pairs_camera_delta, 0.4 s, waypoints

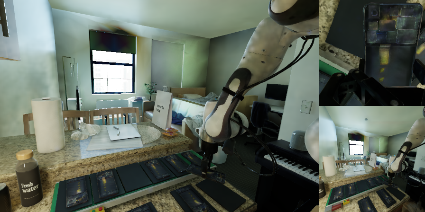R 218 313 727, -5 98 20, -48 16 -86, 76. Camera 547, 4 -98 -20

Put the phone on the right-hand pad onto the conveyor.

position x=-120 y=-6 z=+9 rotation rx=+1.7 ry=-50.0 rz=-10.8 grip=-13
